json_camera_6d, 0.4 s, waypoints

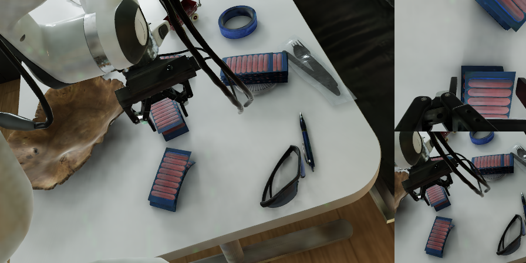R -59 -23 896, 30 67 68, -91 42 -1, 70. Camera 717, -25 -57 -78
{"arm": {"position": [-0.059, -0.023, 0.896], "rotation": [0.287, 0.613, -0.736, -0.909, 0.416, -0.007], "gripper": 0.070}}

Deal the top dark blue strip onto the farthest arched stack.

{"arm": {"position": [-0.015, -0.088, 0.897], "rotation": [0.679, 0.392, -0.621, -0.669, 0.680, -0.301], "gripper": 0.070}}
